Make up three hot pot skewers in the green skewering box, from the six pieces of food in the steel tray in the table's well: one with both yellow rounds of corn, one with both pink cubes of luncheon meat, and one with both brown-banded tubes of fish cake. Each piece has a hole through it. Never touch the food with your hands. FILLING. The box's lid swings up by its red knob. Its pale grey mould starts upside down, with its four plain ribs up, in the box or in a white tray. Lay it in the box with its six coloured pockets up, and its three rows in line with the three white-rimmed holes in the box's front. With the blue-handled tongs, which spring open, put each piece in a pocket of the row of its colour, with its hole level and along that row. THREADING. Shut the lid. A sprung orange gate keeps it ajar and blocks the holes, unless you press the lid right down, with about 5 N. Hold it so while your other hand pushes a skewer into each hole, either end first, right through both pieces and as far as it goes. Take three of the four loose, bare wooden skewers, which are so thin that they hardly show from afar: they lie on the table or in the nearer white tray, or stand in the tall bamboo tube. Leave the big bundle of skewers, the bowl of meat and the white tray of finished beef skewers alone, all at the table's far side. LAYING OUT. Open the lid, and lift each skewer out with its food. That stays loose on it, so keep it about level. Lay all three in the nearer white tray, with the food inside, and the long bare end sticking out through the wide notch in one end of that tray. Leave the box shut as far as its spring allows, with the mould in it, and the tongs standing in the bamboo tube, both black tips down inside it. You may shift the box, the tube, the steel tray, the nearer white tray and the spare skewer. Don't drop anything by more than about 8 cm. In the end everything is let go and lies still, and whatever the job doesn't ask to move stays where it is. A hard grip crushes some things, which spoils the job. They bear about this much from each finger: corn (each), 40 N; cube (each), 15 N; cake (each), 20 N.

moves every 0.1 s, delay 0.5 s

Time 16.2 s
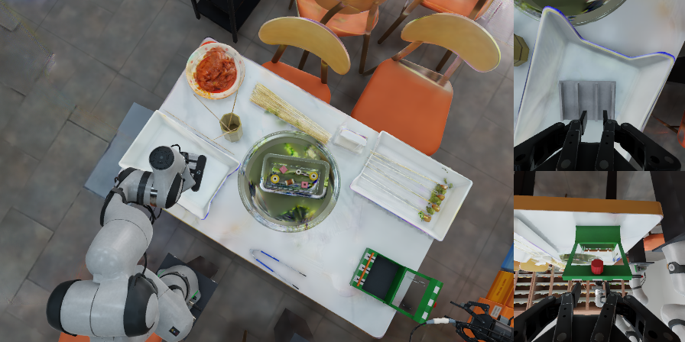C582 R657817181419542541454500411045e613733138 L436844295499600500478500402030e424700207

L500509500
L500517500
L499526500
L497531500
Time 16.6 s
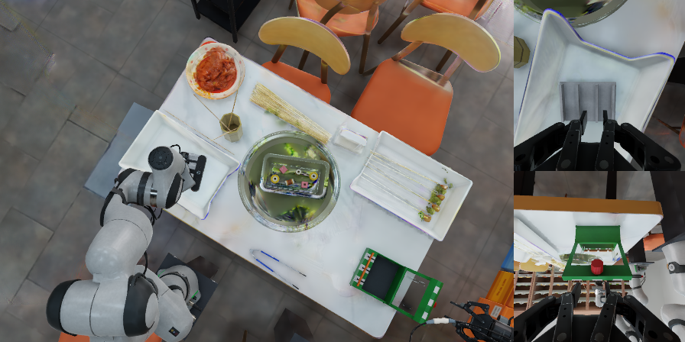C582 R657818181419542541454499411045e613733138 L436844295500600500477500403030e424700207

L497530500
L496526501499500503500
L498522502
L500517502
L501513503
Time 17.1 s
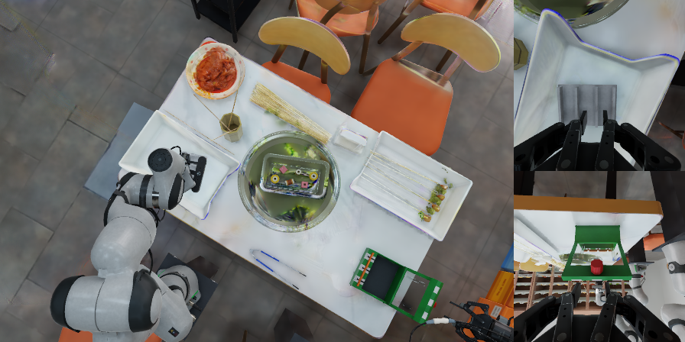C582 R657818181419542541454499411045e613733138 L437848295503600501478501403030e427701210

L501511504
L501510504
L500510505
L500509505
